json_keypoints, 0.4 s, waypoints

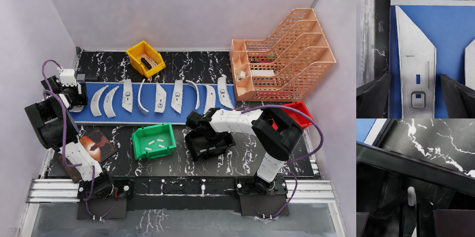R 204 -142 22, 31 -42 -85, -82 -58 0, 9. L 412 479 48, 75 1 -66, 0 -100 -1, 68. Camera -203 36 946, 49 -2 -87, -2 -100 1
{"right": {"points": [166.9, -91.4, 124.2, 215.3, -134.0, 22.0, 192.1, -150.5, 21.8]}, "left": {"points": [322.1, 478.2, 127.9, 412.0, 435.1, 47.9, 411.8, 523.2, 48.8]}}

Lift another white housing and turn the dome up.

{"right": {"points": [172.4, -87.8, 185.0, 216.9, -131.6, 82.0, 200.6, -143.1, 81.8]}, "left": {"points": [320.6, 477.9, 127.6, 409.2, 433.9, 46.4, 409.3, 522.8, 47.0]}}
